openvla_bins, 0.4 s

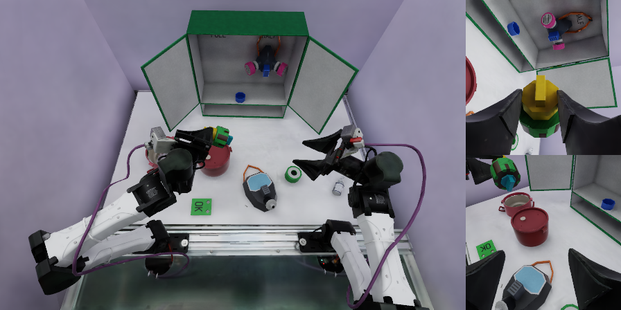R 207 -9 635, -85 -48 21, 52 -71 47, 74. L -83 -63 651, 7 -80 60, 39 -53 -76, 42. Camera 850, 0 -49 -87

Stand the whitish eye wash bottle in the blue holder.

166 140 152 61 171 159 228 65 121 171 66 106 132 0
